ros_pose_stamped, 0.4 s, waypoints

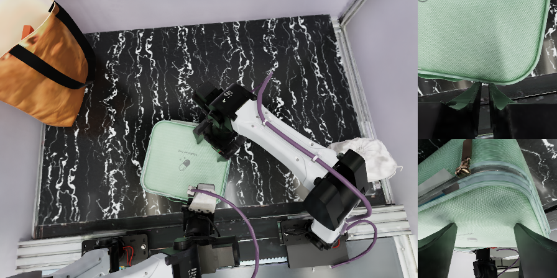R 268 -11 104, -10 10 -99, -73 -68 1, 75. L 108 35 92, 68 -10 -72, -17 -98 -3, 11. Camera 146 3 768, 22 -2 -97, -9 -100 0
right_pose: {position: {x: 0.2683, y: -0.0106, z: 0.1036}, orientation: {x: -0.914, y: 0.400, z: 0.066, w: 0.024}}
right_gripper: {position: 0.0753}
left_pose: {position: {x: 0.1081, y: 0.0351, z: 0.0923}, orientation: {x: 0.924, y: -0.086, z: 0.372, w: 0.020}}
left_gripper: {position: 0.0108}

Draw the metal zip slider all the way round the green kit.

right_pose: {position: {x: 0.2670, y: -0.0251, z: 0.0766}, orientation: {x: -0.910, y: 0.411, z: 0.055, w: -0.023}}
right_gripper: {position: 0.0756}
left_pose: {position: {x: 0.0988, y: 0.0048, z: 0.0904}, orientation: {x: 0.926, y: 0.065, z: 0.371, w: -0.021}}
left_gripper: {position: 0.0058}
